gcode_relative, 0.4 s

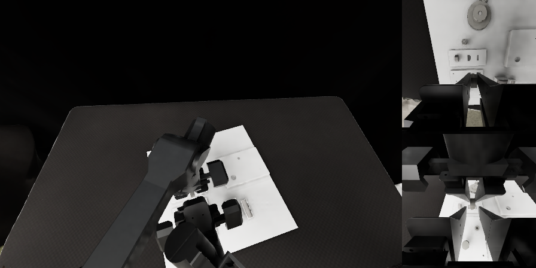R 380 85 119, 78 26 -57, 32 -95 0, 23. L 421 98 102, 8 2 -100, 31 -95 1, 9. Camera 273 48 605, 55 5 -84, 3 -100 -3

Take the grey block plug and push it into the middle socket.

T1 G91 G1 X2.4 Y-17.9 Z5.9 A-0.2 B0.4 C-0.7 S23.4
T2 G91 G1 X0.0 Y0.0 Z0.0 A0.0 B0.0 C0.0 S0.0
